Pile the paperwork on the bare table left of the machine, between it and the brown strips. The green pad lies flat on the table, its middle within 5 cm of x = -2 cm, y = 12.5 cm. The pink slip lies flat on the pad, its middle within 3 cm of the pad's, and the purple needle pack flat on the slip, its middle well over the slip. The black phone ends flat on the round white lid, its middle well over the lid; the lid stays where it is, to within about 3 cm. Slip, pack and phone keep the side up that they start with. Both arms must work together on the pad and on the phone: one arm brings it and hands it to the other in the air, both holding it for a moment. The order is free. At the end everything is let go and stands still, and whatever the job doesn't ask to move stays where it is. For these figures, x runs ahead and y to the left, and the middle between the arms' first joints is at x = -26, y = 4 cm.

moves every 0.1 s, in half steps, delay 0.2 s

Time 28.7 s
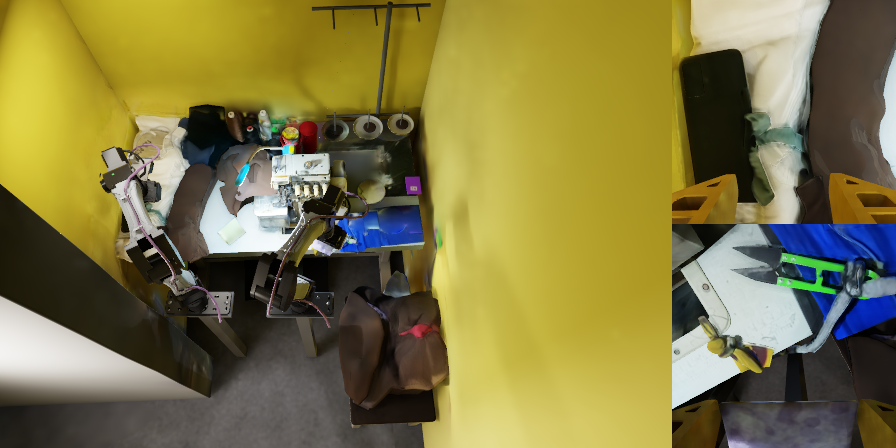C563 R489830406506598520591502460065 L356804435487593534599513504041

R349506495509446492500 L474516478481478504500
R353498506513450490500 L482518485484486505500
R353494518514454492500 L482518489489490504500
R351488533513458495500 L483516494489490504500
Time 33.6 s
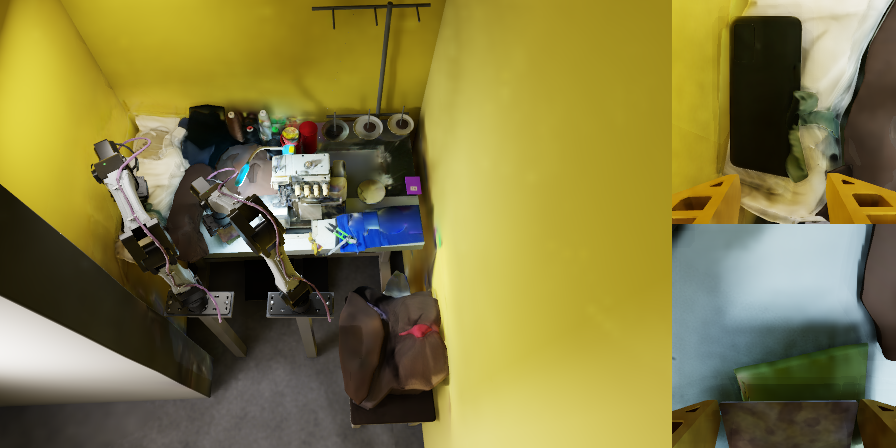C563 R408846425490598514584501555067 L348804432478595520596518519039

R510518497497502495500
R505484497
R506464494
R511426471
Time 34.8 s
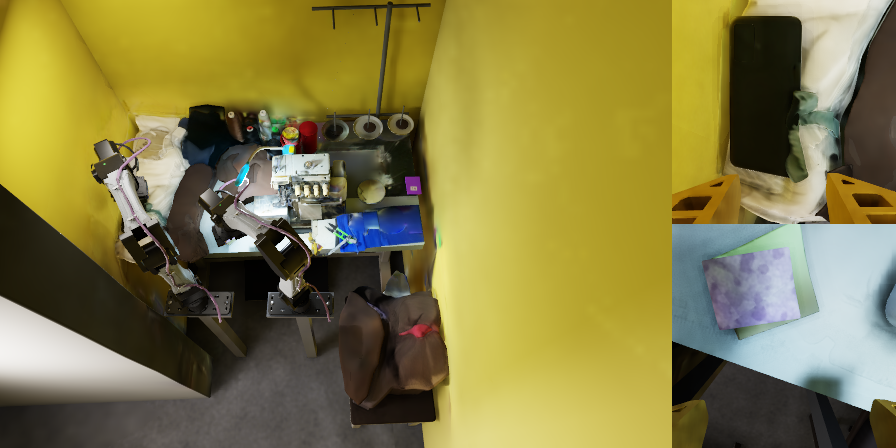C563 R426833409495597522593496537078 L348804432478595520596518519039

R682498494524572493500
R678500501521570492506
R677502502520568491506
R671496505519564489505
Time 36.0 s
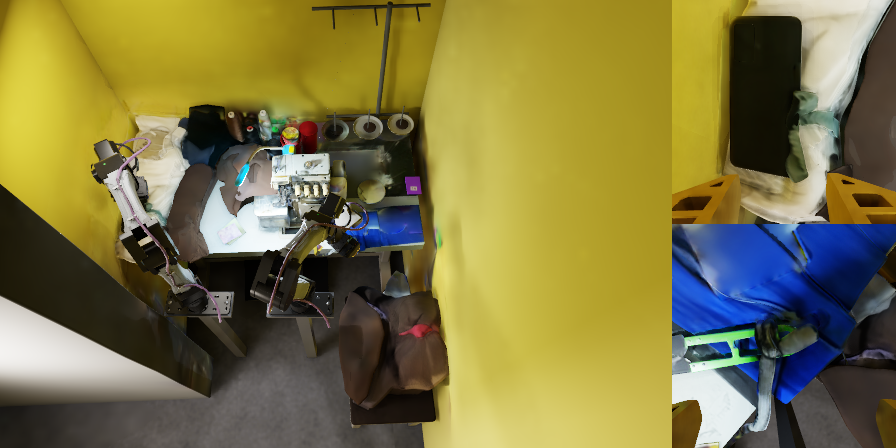C563 R509839410538591518566487426084 L348804432478595520596518519039

R647464639524548474506
R636472643522552471500
R629476643520556470500
R618484644520556467500
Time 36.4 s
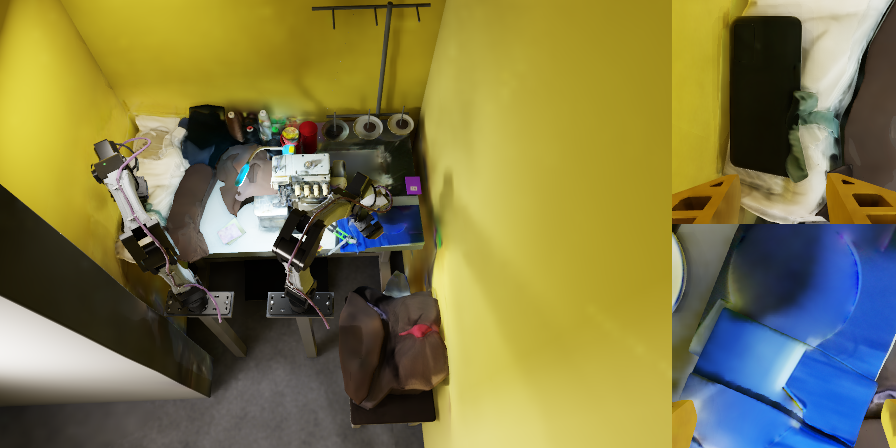C563 R531839429546587514548489413090 L348804432478595520596518519039

R607492646520556467500
R591502632519550468500
R579510616515548470500
R553508576508538477500
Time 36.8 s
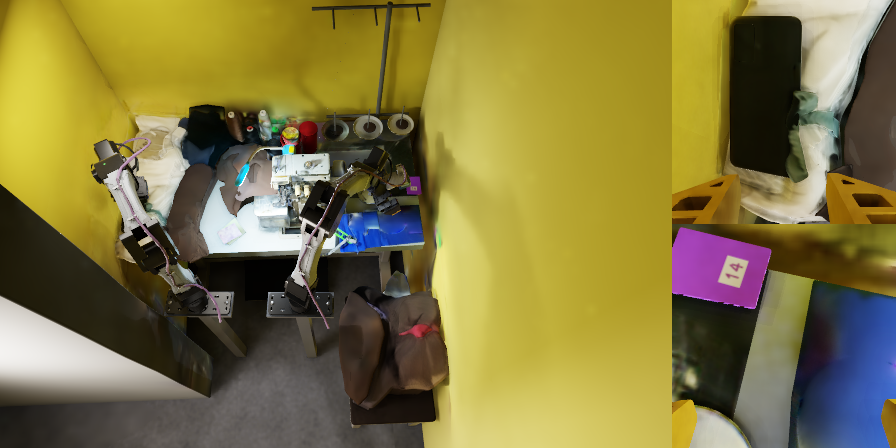C563 R551841453561579508521493403090 L348804432478595520596518519039

R535504549503530482500
R512496516498518489500
R500490504496510493500
R495488499495506496500
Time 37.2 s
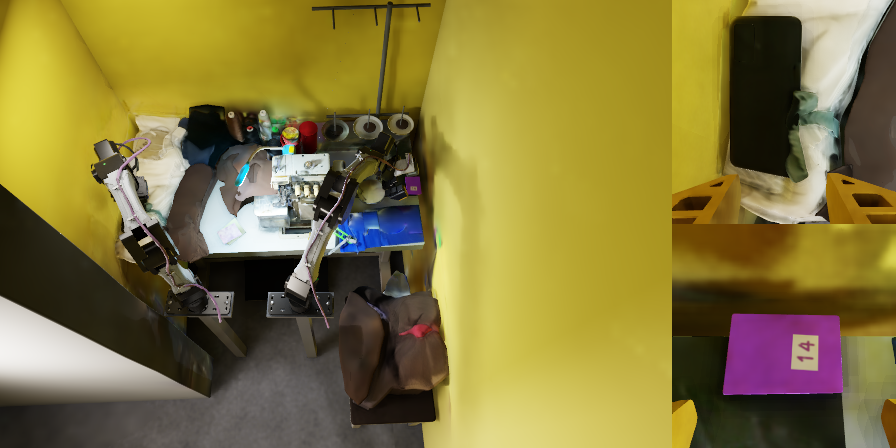C563 R561845468569572501503499400090 L348804432478595520596518519039

R494488501495502496500
R494488506495502496500
R494490506495500496500
R494492506
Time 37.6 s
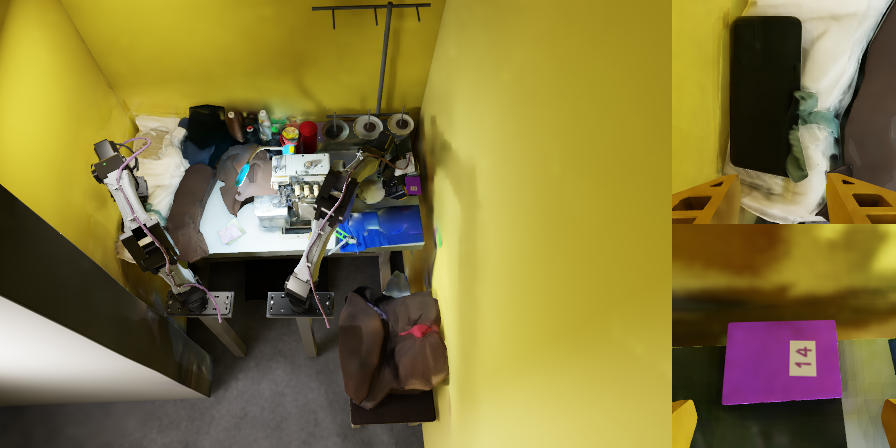C563 R561845467570572499500499400090 L348804432478595520596518519039

R494500501
R496504498
R501502497
hold
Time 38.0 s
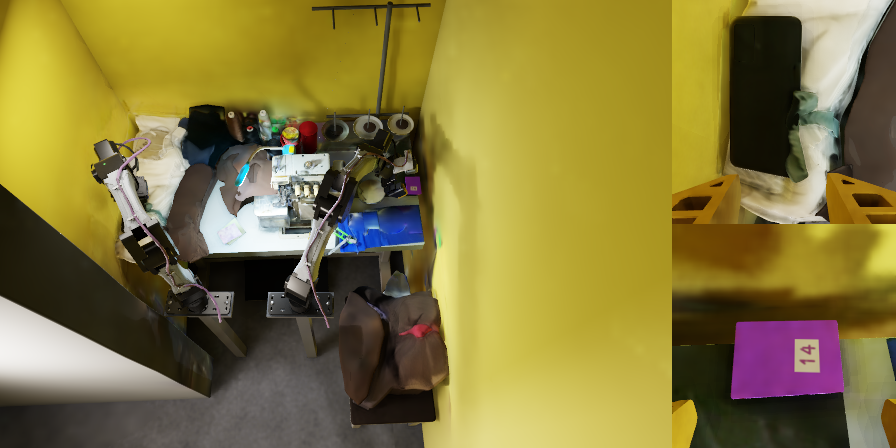C563 R560844468571570498500497400090 L348804432478595520596518519039

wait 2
R513510502 L497510515492500507500
R523518503 L495520531486500512500
R532528503 L490550571469502527500
R537532504 L486572600457500541500
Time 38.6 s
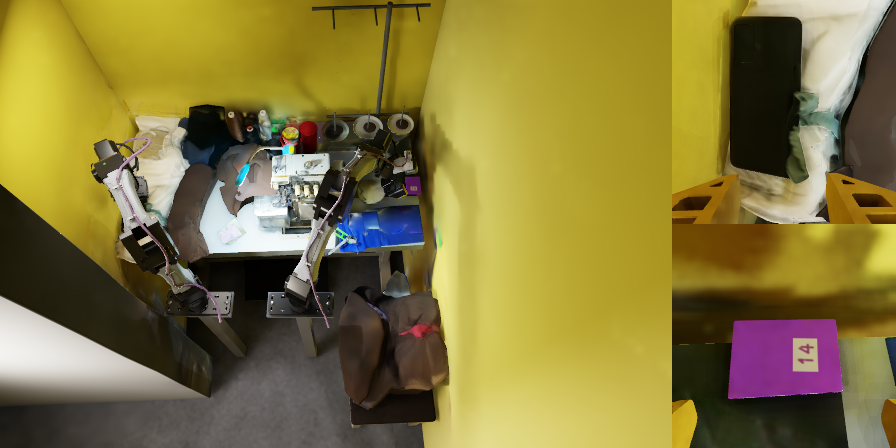C563 R560844468571570497500497400090 L348805433478596519596519518039

R545530502 L474592607457498550500
R550524506506500499500 L463600591461494553500
R542514508508498498500 L455576549477490544500
R531510510506498499500 L451548526490490534500
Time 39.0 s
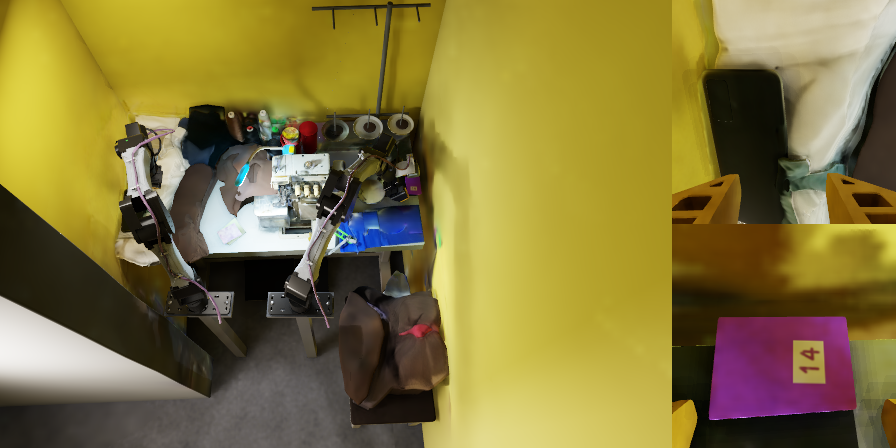C563 R563851468570571495499494400090 L350819450465594501594534505039

R518508508505496501500 L460530507501490525500
R514508508505496501500 L470530501503492517500
R512508505 L480546493500492512500
R512508505505496501500 L484552488498494508500
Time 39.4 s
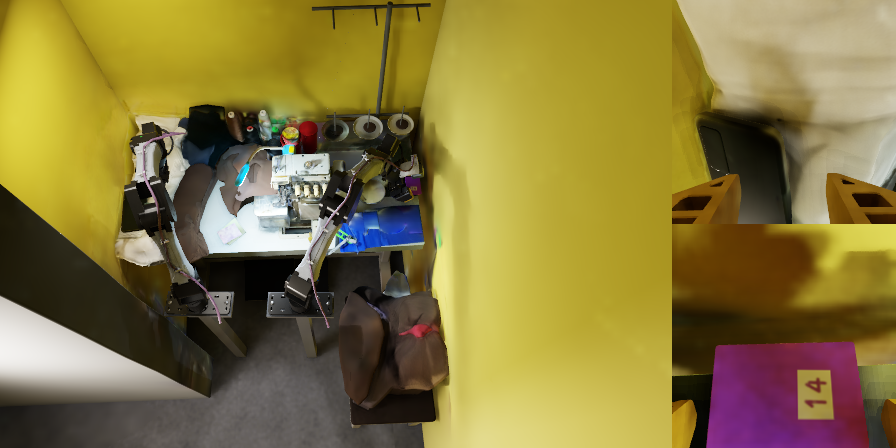C563 R567851468571570495498495400090 L345829456454588495588547503039

R510508506 L487542489498494508500
R509508504 L487534489497494506500
R506508503504498502471 L487522489497494506500
R503508501502498503471 L489518488495494507500
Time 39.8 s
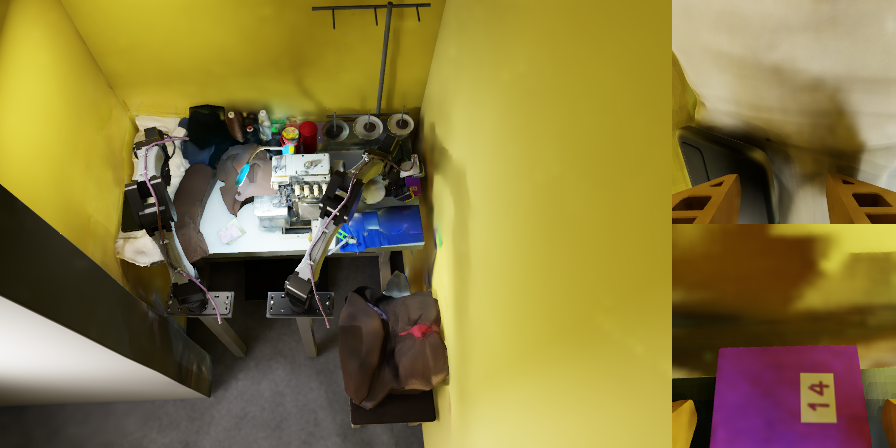C563 R567851469572570496499496400090 L345834456452588496588548503039

R497508499499498503484 L489518485494494506500
R496508500499498503490 L489520485494494506500
R495508499499500503490 L490520483494494506500
R495508499499500503490 L491518484494494506500
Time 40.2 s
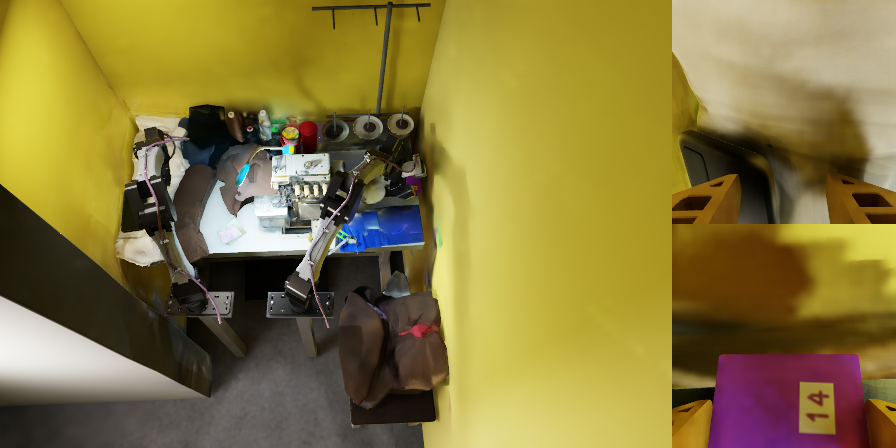C563 R569851469572570498499497400071 L344834457452588496587548504039

R494508497 L491518484493494504500
R495508496 L494518485494494501500
R494508497 L496518486494496501500
R494508497 L497516488494496501500
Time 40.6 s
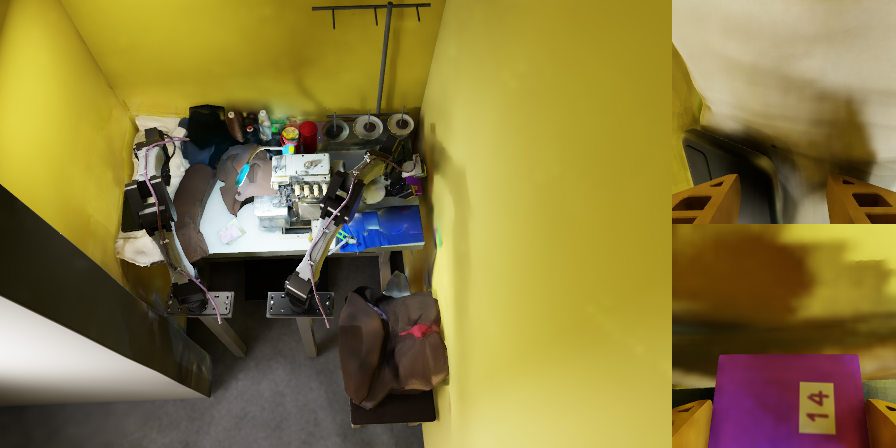C563 R569851469572570498500498400071 L344834457450587496586550505039

R494508497 L497516488493498500500
R494508497 L498516489495498499500
R494508497 L498516489495500499500
R494508497 L498514489495500499500
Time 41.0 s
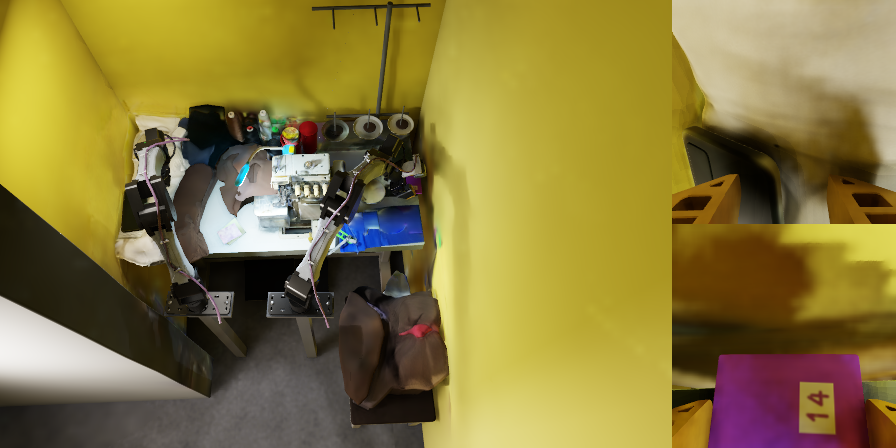C563 R569851469572570498500498400071 L343834456449586495586551506039

R494508497 L500514488495500499500
R494508497 L500514488495500499500
R480494498 L503504489494500497500
R466480497 L506494490494500497500
R455456494 L493496488494500497500
R449432488498500504490 L480496489
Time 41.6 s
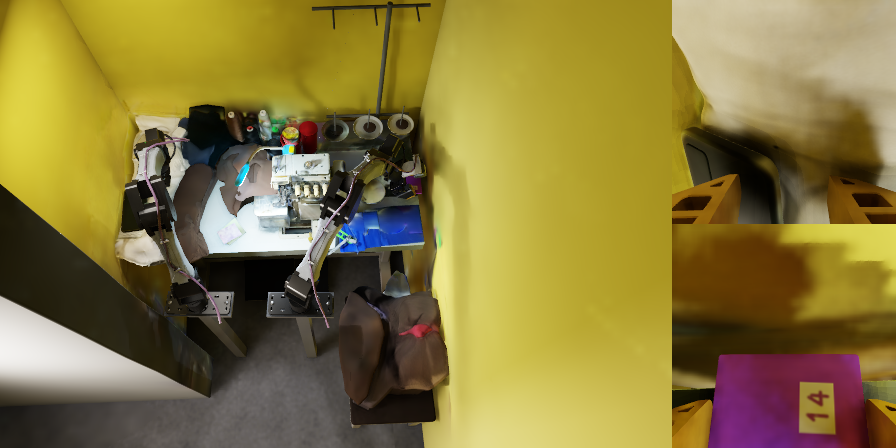C563 R569851469572569498500498400071 L343835456449586495586551506039

R426394469495490507490 L468498489
R410356448496482509490 L461498488
R401346416497470511490 L456500488
R407344404503462510490 L459500494
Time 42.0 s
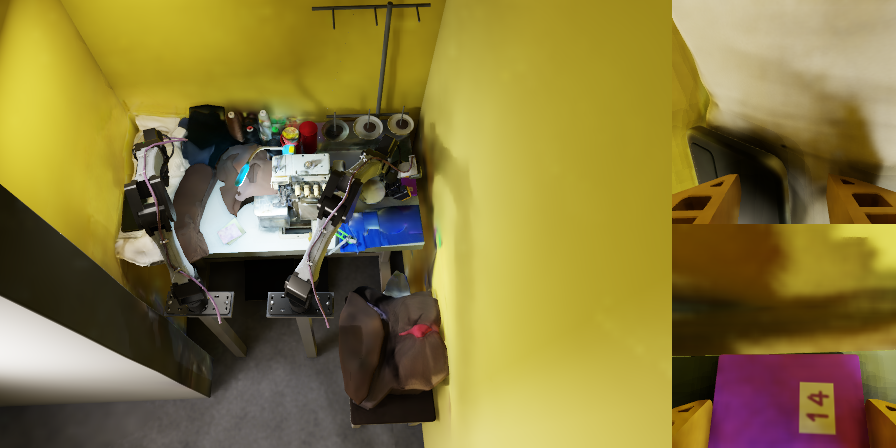C563 R562850465569573497502494400071 L341834456449586494586551507039

R408376394506454510490 L466498501
R410412397508450509490 L464496502
R412440403511446507490 L466494501498502513500
R410450409515446505490 L468490500498500524500
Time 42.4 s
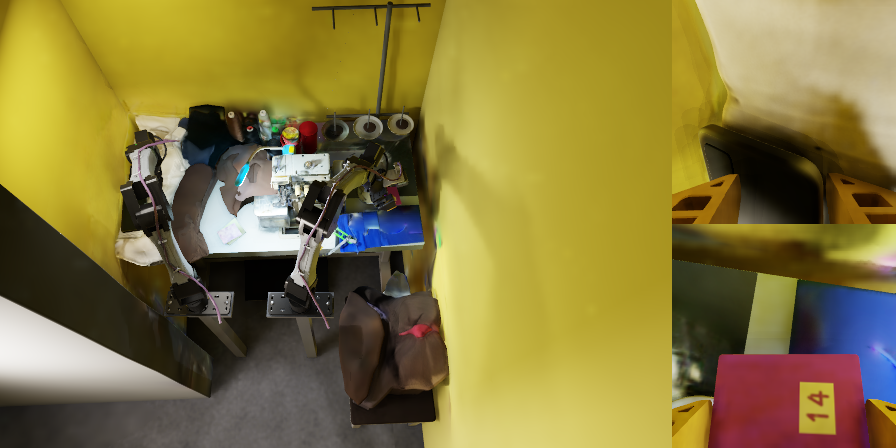C563 R544836446559580504520490403071 L337835454450586493586550506039

R401450425517444502490 L472486500497500539500
R392448438520442498490 L474482499496500549500
R382454453520442495490 L476476498497498550500
R370464460518442494490 L477470497499496547500
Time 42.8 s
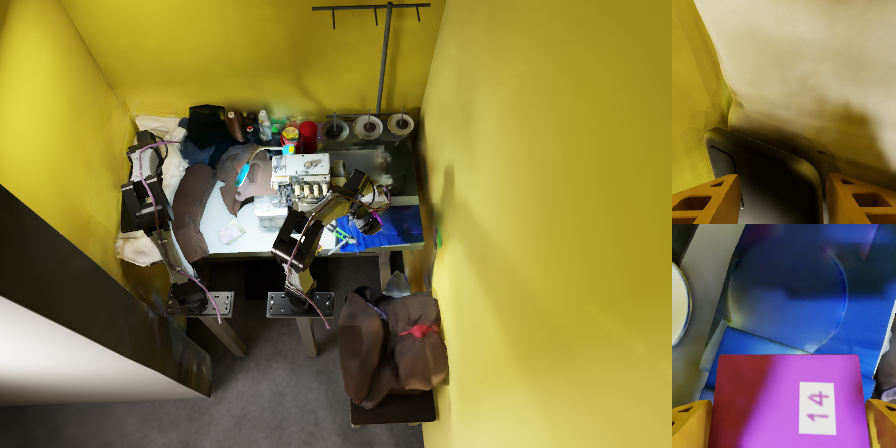C563 R527835425548586517544493410071 L336835454443582492582557503039

R357474472515438494490 L477464497501494541500
R349486470511438496490 L476458495501494538500
R345498467507438496490 L474452494503494537500
R345504463505440497490 L471446494502496540500
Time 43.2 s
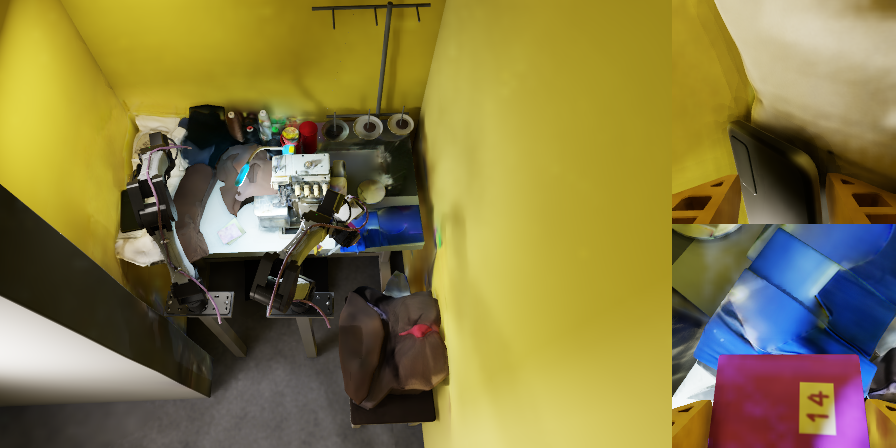C563 R506834417540584536569499427071 L336833454429570491570572500038

R347506464504440500490 L466444494502496540500
R356504463506446499490 L464440493505494541500
R363498471511450498490 L462446494505494532500
R365494479514454501490 L459452494506494527500
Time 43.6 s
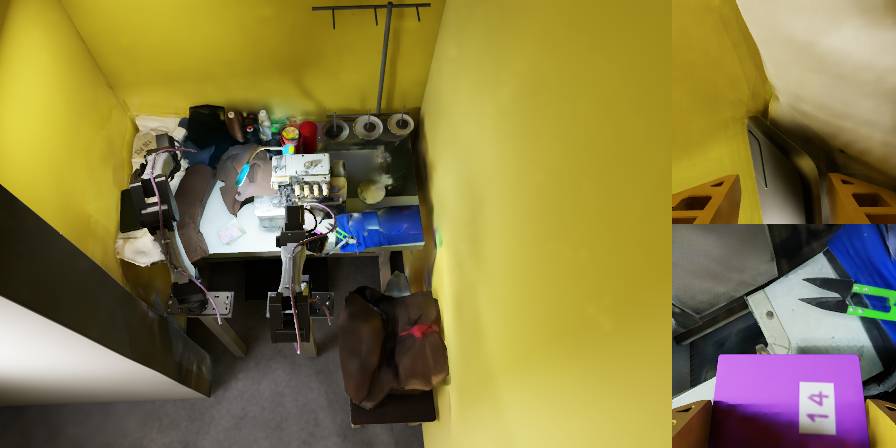C563 R477838412520584550593501462071 L335832455421560491560580498038

R369488493520460502490 L468462493504496519482
R365484506525462504490 L477470492502496515482
R356484523531464505490 L486474492501496513478
R345478536537464511490 L494480494502498511487
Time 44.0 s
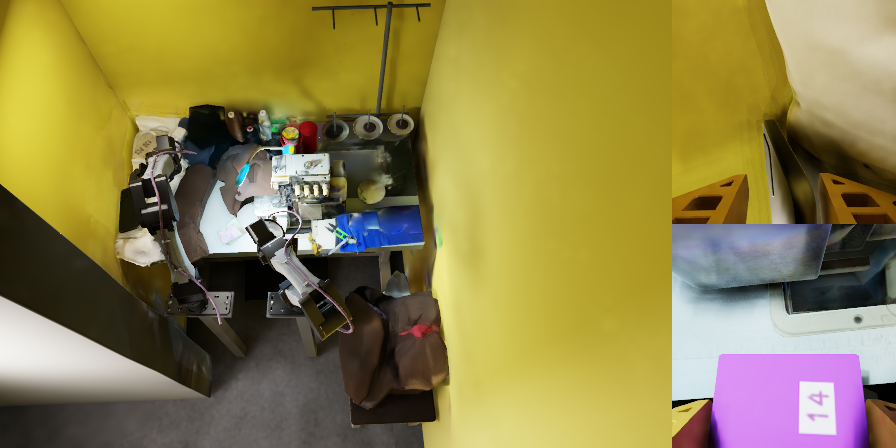C563 R452841405500585553600500499071 L332831455416554491554584501026

R341470553541468515490 L498480497501498509485
R336462565543468519490 L506486499502500503490
R356448570543476522490 L506486499502500503491
R378446561538480522490 L506486499501500502491
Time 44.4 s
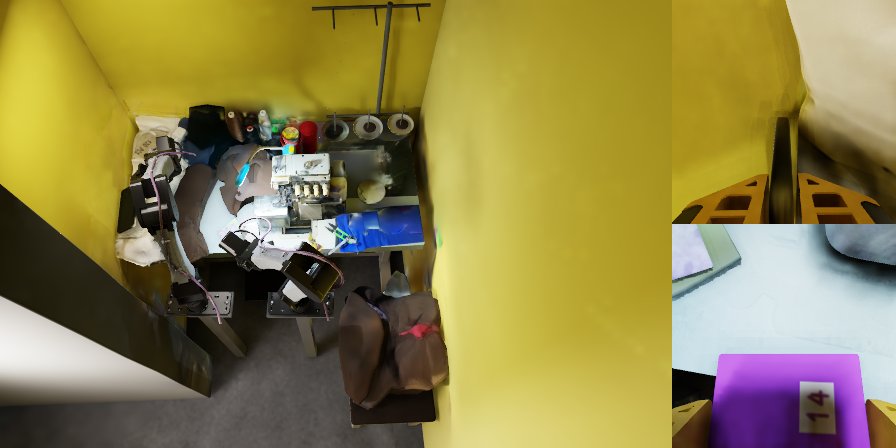C563 R433849404492584554597494524071 L331830454414550490551586501010

R420444546530488520490 L503486498
R445442537526494517490 L503486498
R460442530522498515490 L504486500
R465446527519500512490 L504486500
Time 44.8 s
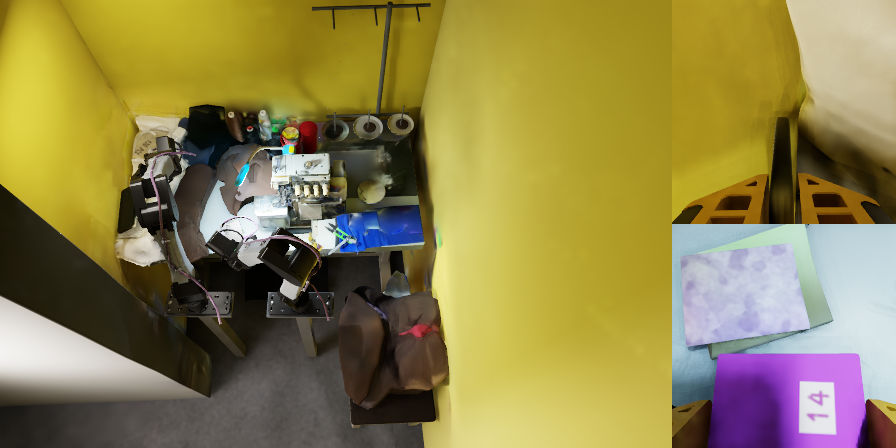C563 R421850410483578560594495533071 L331830454414550490550586501010

R468448525518500511490 L504486500
R470448524518500511490 L502486499
R473454520515500510490 L501486497
R485468513511502507490 L501486497
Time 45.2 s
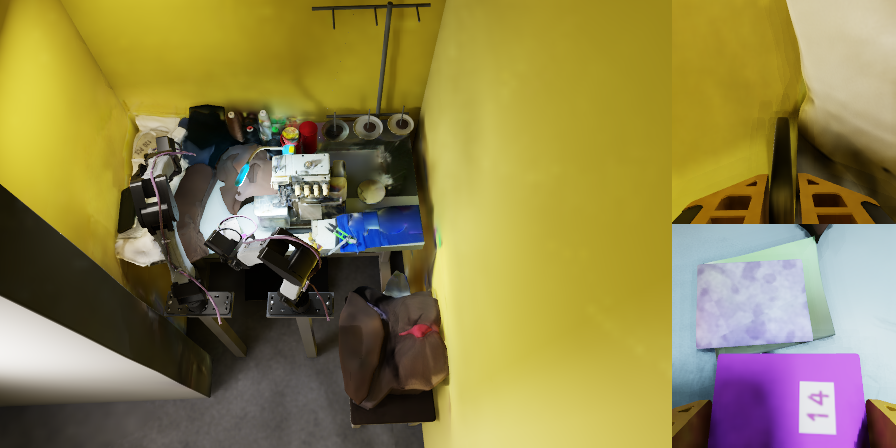C563 R419848411481576562594496534071 L331830454414550490550586502010

R492480507506502506490 L501486497
R498486504503500505490 L499488498
R498490501 L500488500
R498494501 L500488500
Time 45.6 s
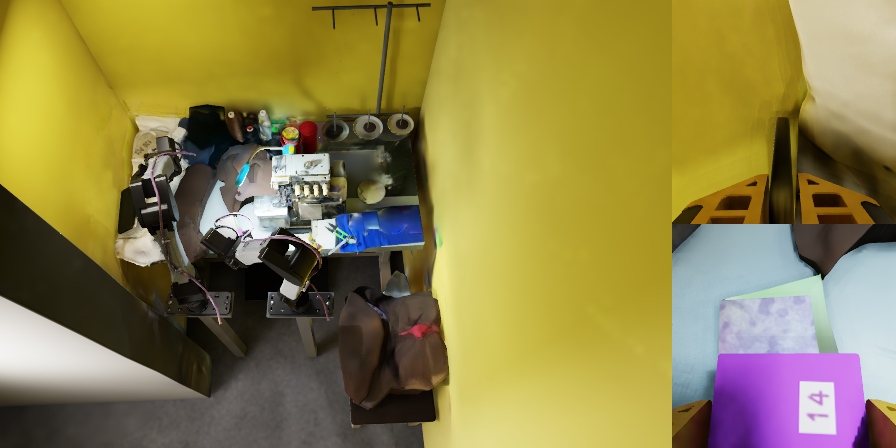C563 R416844413479572566594496534071 L331830454414550489550587502010

L499488503
R502504499 L499488503
R502504499 L499488503
R501504497 L499488505
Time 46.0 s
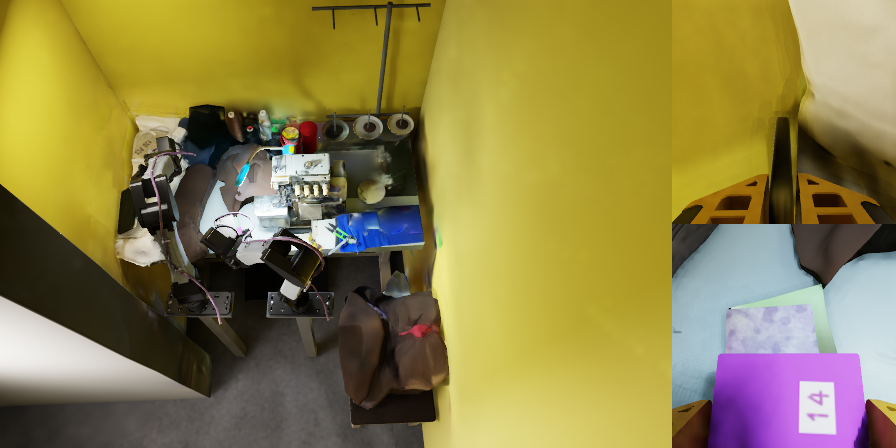C563 R416843413478571567594498534071 L331830453414550489550587501010

R501504497 L499490505
R501504497 L499490505
R501504497 L499492505
R501504497 L499492505
R501504497 L499494505
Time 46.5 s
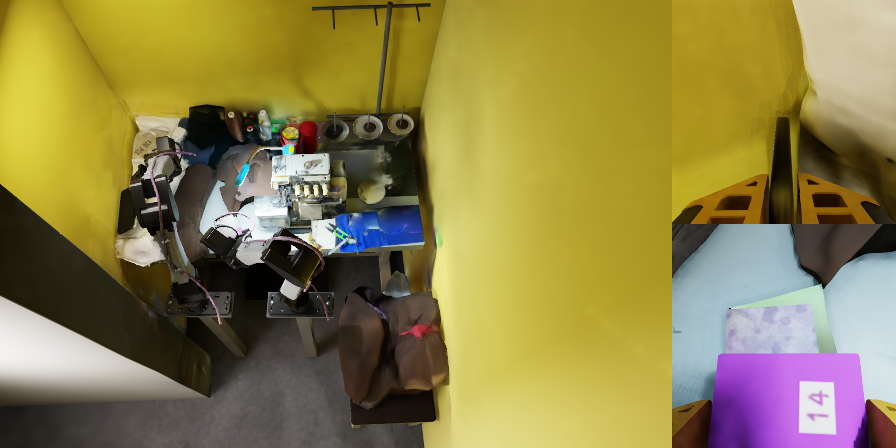C563 R416843413478571567594498534071 L331829453414550489550587501010

R501504497 L500498504
R501504497
R501504497
hold
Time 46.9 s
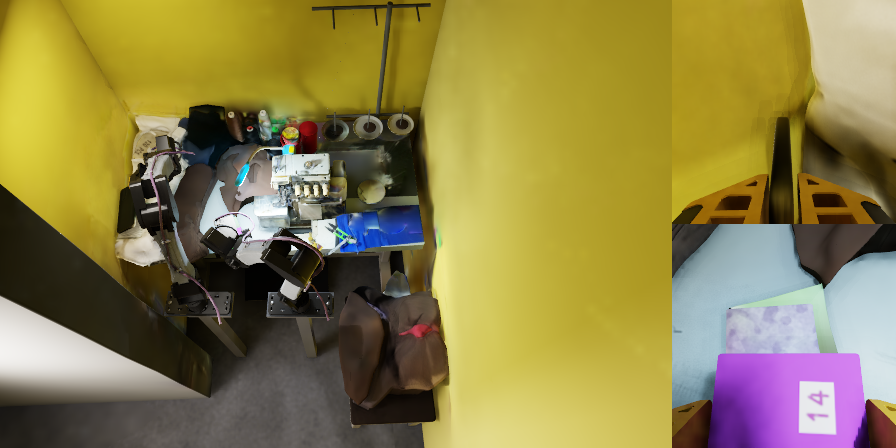C563 R416843413478571567594498534071 L331828453414550489550587502010

R488514523
R477526548
R475536556
R470534552
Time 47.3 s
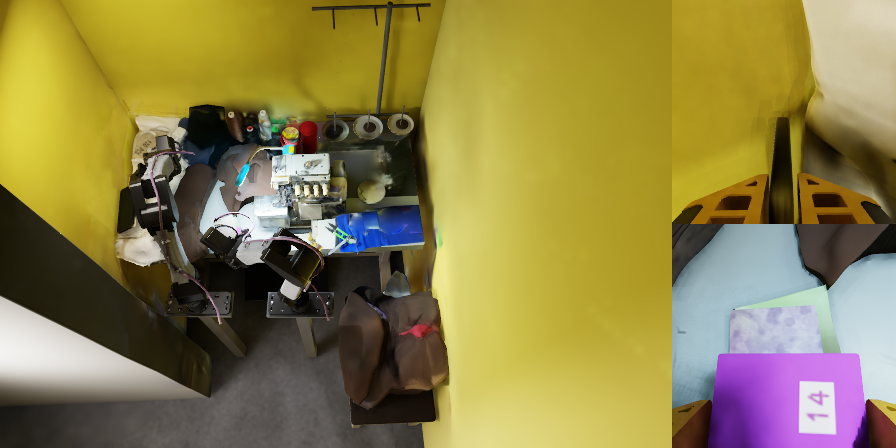C563 R415843414477571566594498534071 L331828453414550489550587502010

R471522533
R477518520505498504490
R487516510
R496516505
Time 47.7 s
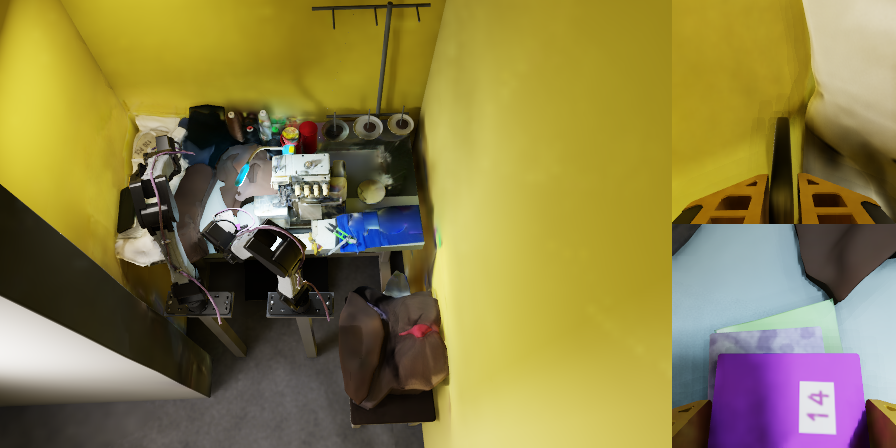C563 R413849420478572566594498534071 L331828453414550489550587502010

R501516502
R503516498
R503516498498502497514
R504516500497502495514
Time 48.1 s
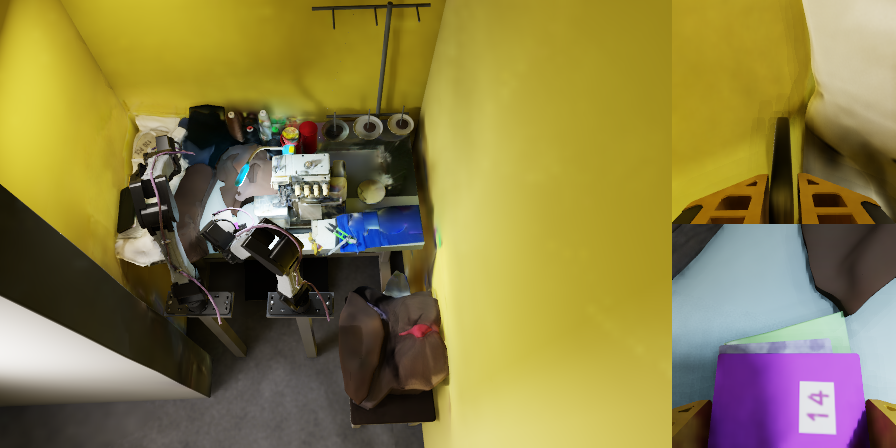C563 R411849421476570567594499534071 L331828453414550489550587502010

R506510499498502497510 L507488500
R504502500 L514474501
R507480492 L540448493503496494491
R511462482 L562424480508490486491
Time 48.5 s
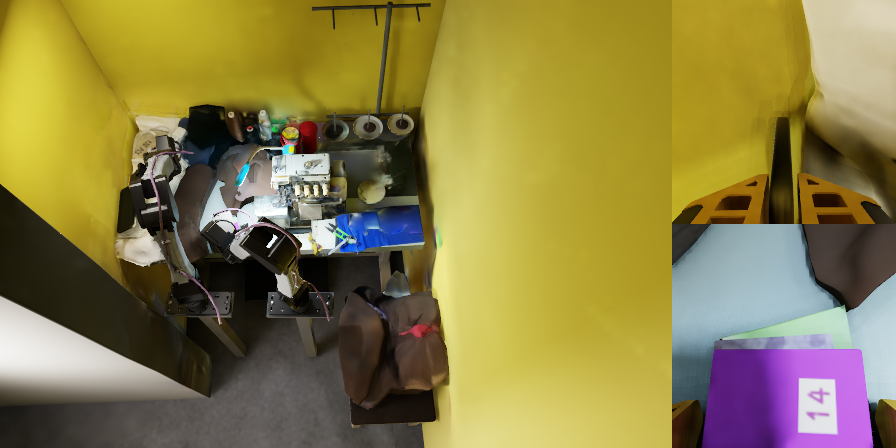C563 R411850421477571567594498534084 L332828454414550489550587502010

R527430466493510504500 L588418452516476472491
R542404453490516510500 L604422424522464457491
R566392446482532520500 L611452401525450447491
R587398443473544525500 L615480387525440439491
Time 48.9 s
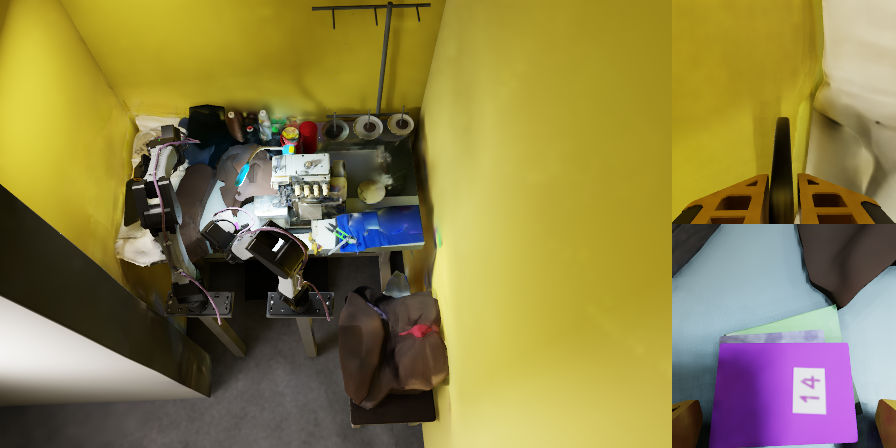C563 R413845419476571566594500534084 L341816455418557492556582511010

R610420443463554528507 L613512388527434438491
R621436442456560532507 L612528398529428439491
R620454444456560532506 L609540409529422442491
R611462445459558533500 L609552414523420440491
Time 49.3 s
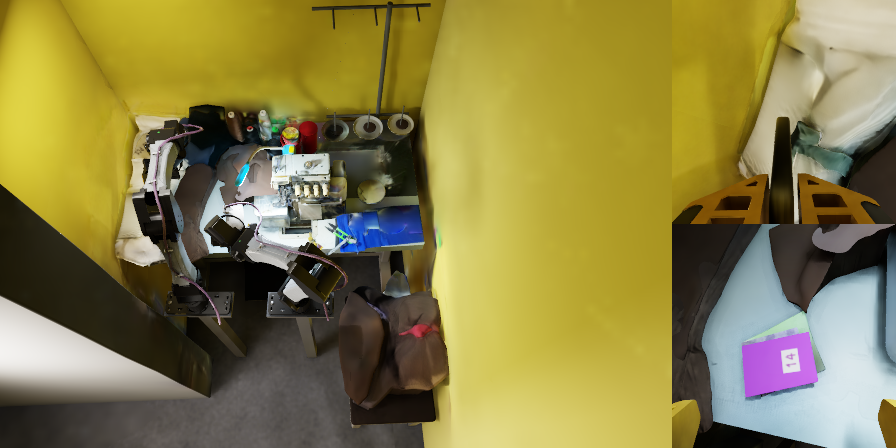C563 R421826413474570566597521515088 L356809445438577489569561540010

R585474451466544525500 L611560420514416441491
R566480457472534519500 L612560426510412441491
R540490465478520510500 L614556429501408442491
R526496473484512505500 L616554428494406441491
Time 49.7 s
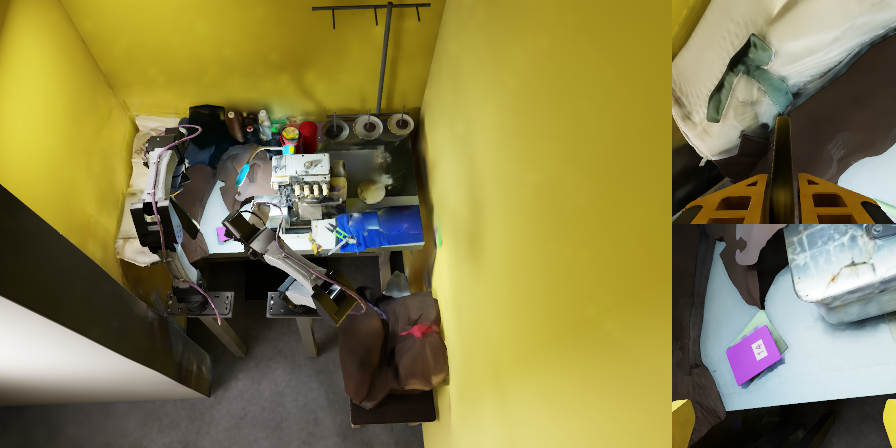C563 R435818409478575562591538486092 L369813436463592488562534571010

R516496479489506502500 L617550427484406440491
R514494485494504501500 L621548425476408438491
R512490489 L623542424466410437491
R510490490 L622538423458410436491
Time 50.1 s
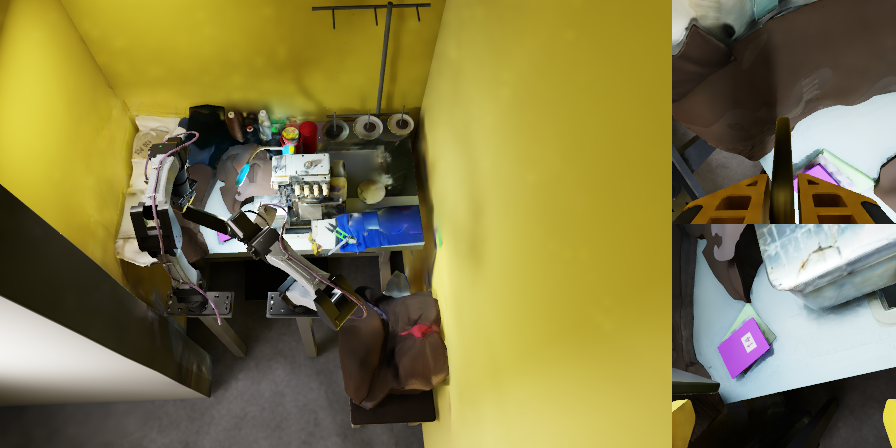C563 R437818406480578559590539479092 L382820429492598482535519592010

R508490491 L623532424453412435491
R508494493 L623526424448414433491
R507500496 L621518430445416433491
L619510434444416431491
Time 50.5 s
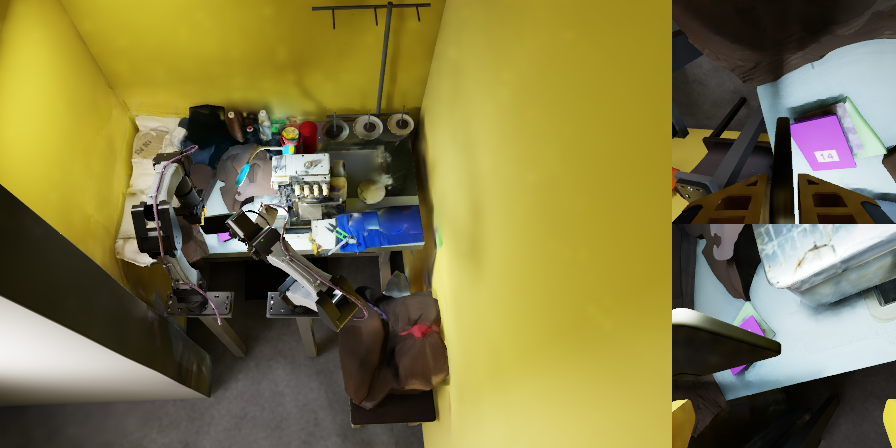C563 R438817405480579558589539477092 L396827419523593471507528596010

L617504439441416430491
L617498442438416429491
L609490453441422430491
L602484461445426433491
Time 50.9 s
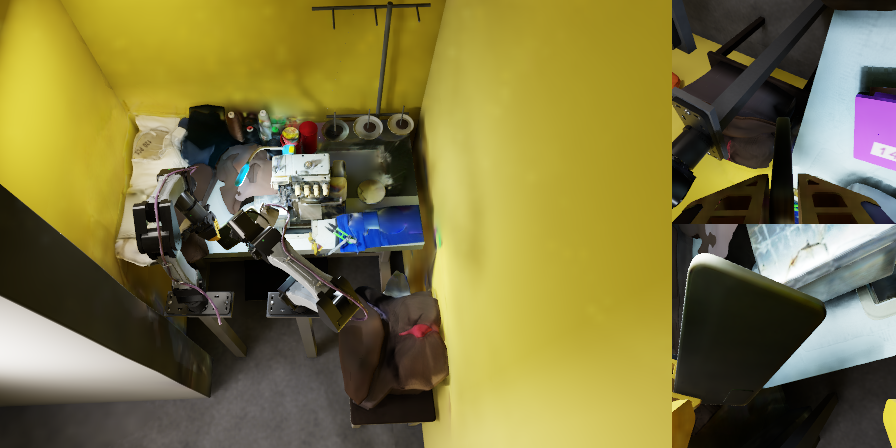C563 R439817405480580557589539477092 L409834408554576465486549586010

L584478477454436444491
L566474487460446451491
L548470500471458461491
L536470502475468468491
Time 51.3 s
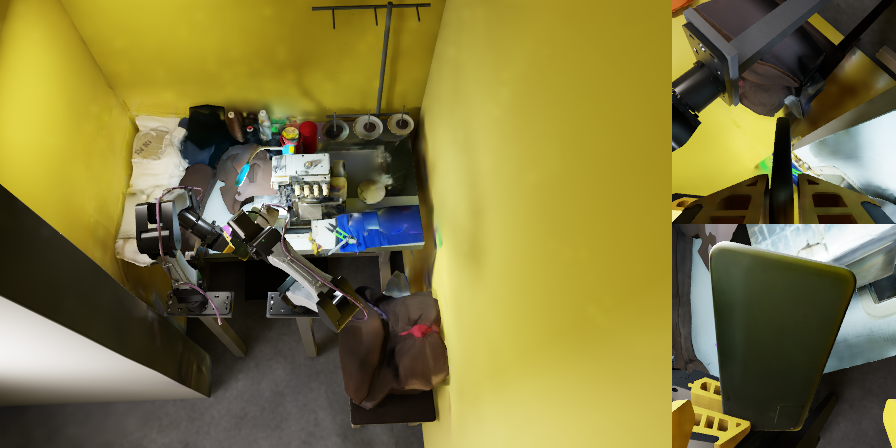C563 R439817405480580557589539477092 L420836400577556469479568570010

L529470502476474475491
L526472497477476476491
L523472496475478477491
L524472493475480477491
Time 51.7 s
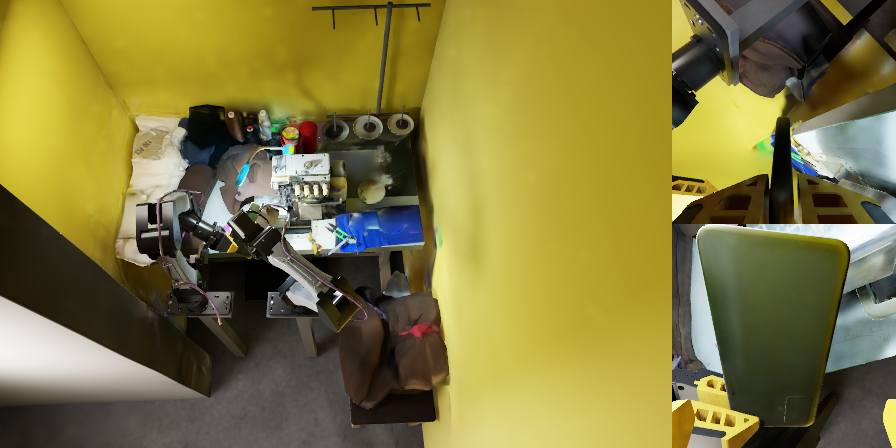C563 R439817405480580557589539477092 L422836401582551474478570568010

L520474495479482480491
L516476495480484482491
L512480497484488484491
L510486501489490488491
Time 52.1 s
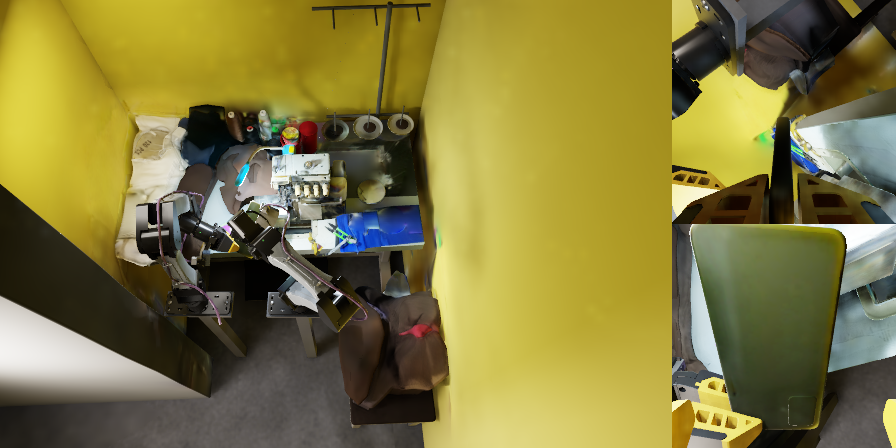C563 R439817405480580557589539477092 L424835400585547475478574564010

L508492502493494492491
L504496502
hold
hold
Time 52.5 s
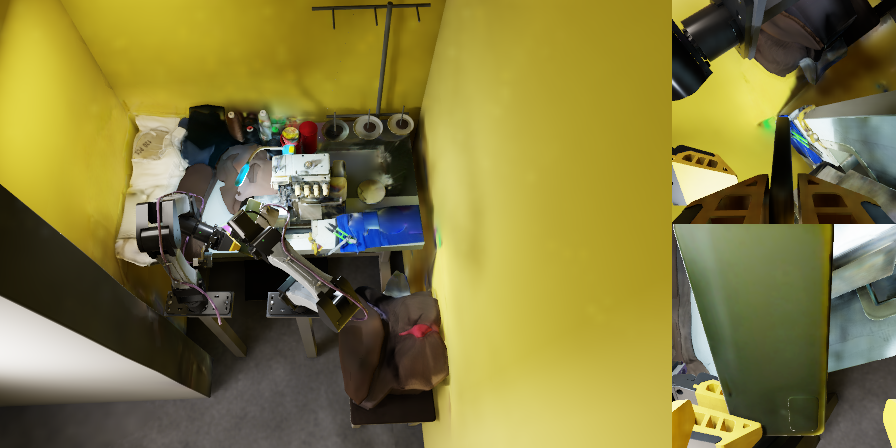C563 R439817405480580557589539477092 L425833400589540477479579558010

hold
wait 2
R491508517501496497500
R484516532503494494500
R480522542505492493500
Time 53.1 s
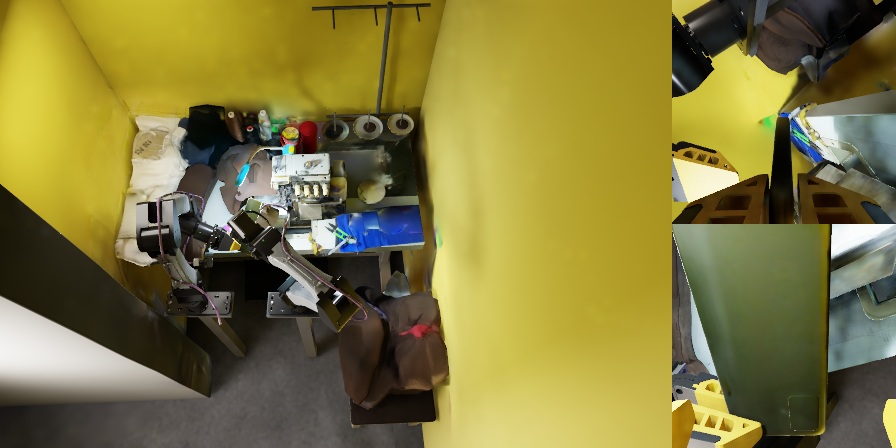C563 R439817405480579557589539477092 L425833400589539477480579557010

R476528542504488491500
R481526527500490493500
R486518512500492496500
R490514503501494497500
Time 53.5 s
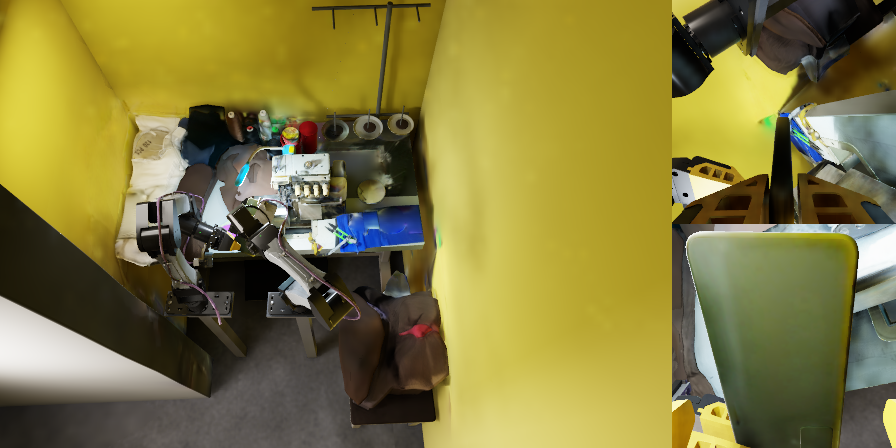C563 R437818411481578559590538479092 L425833400589539477480579557010

R496512500
R497514499
R499514498
R498512497
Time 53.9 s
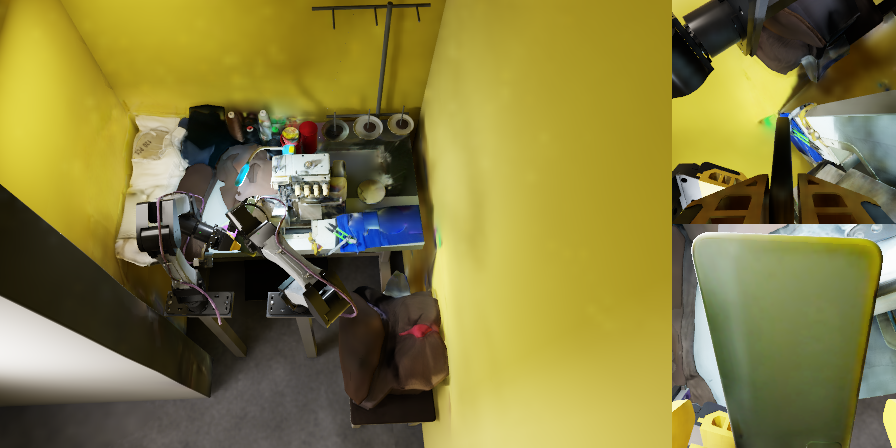C563 R436819412480578559591537481092 L425833400589539477480579557010

R499508498
R499504498
hold
hold
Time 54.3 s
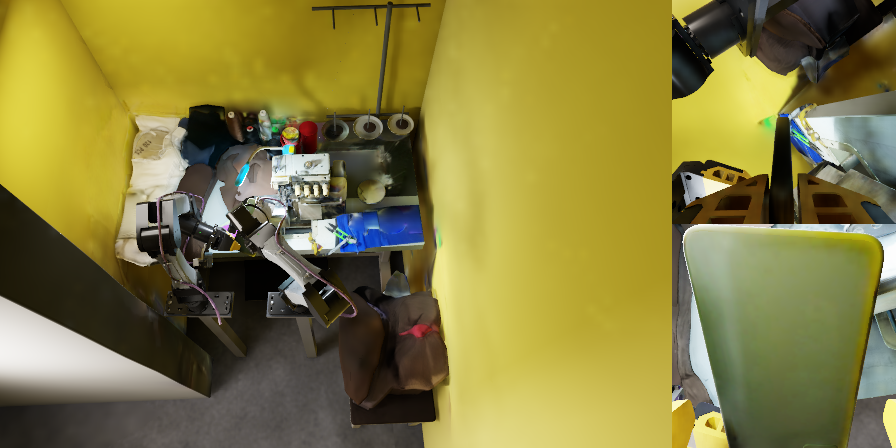C563 R436820412481578559591537482092 L425833400589540477480579557010

hold
R498508504
R495512507
R493514511
R491514512
R492512514
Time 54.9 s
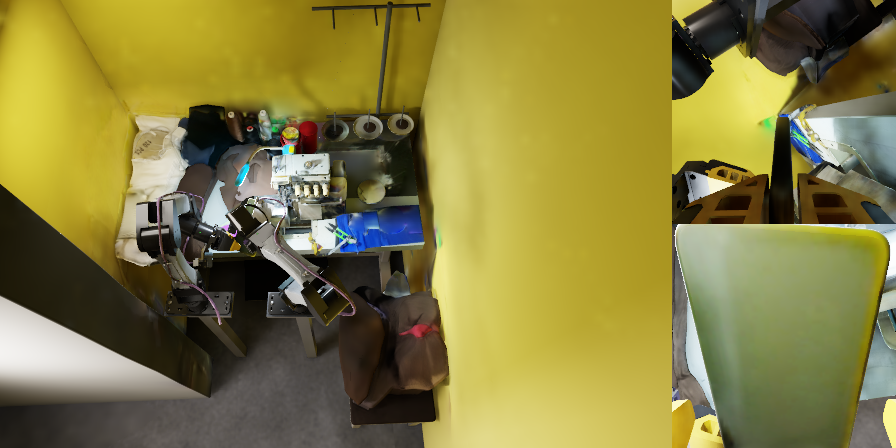C563 R436821412481579558592535482092 L425833400589540477480579557010

R493512516
R496512516
R494512517
R496508514
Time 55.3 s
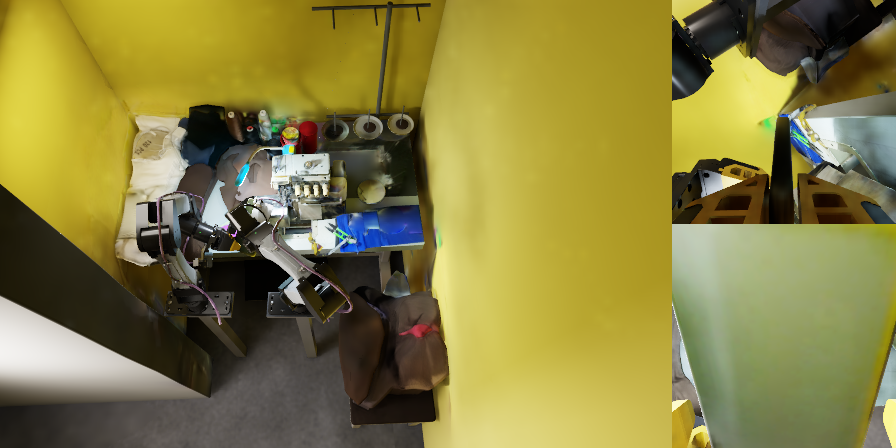C563 R435824414481579558592535482092 L425833400589540477480579557010

R496502509
R499496505
R500496504
R502496503
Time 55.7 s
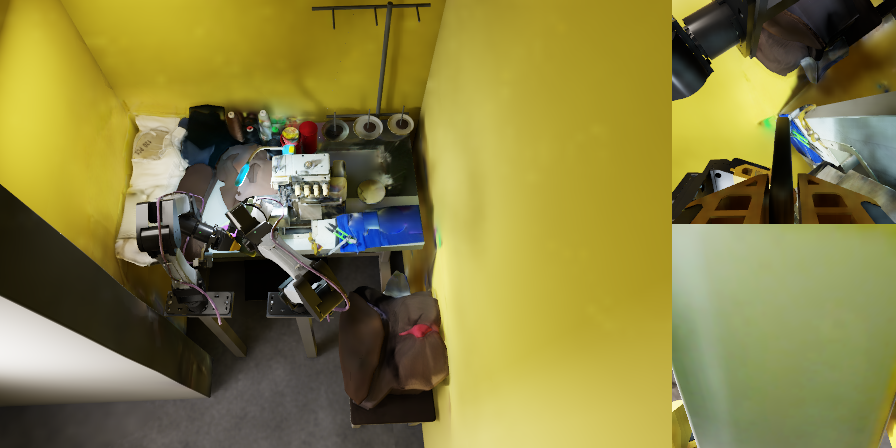C563 R434826415481579558592535482092 L425833400589540477480579558010

R502496503
R502494499498502501476
R502490496498500501476
R501490497498500501487
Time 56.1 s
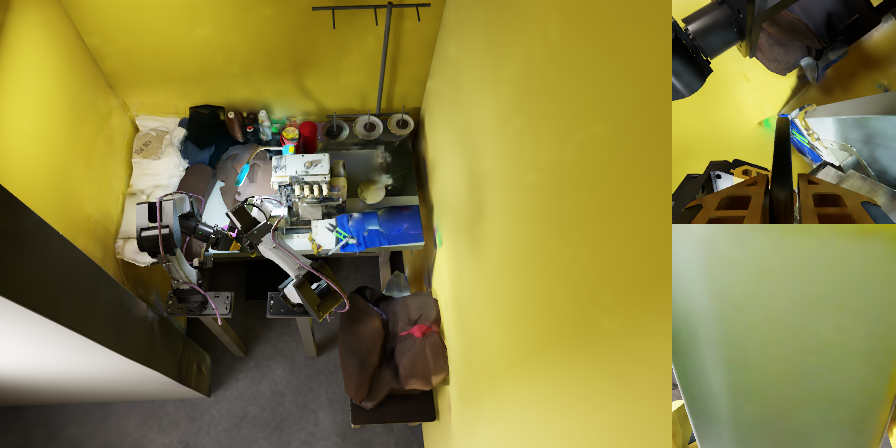C563 R434826415481579558592536482086 L425833400589540477479579558010

R502490496500502500490
R502490496500502500490
R502490496500502500490
R502490496
R502490496
R503490498
R503490498
R503492498
R503492498 L500498500502500499523
R504492500 L498500501503500501523
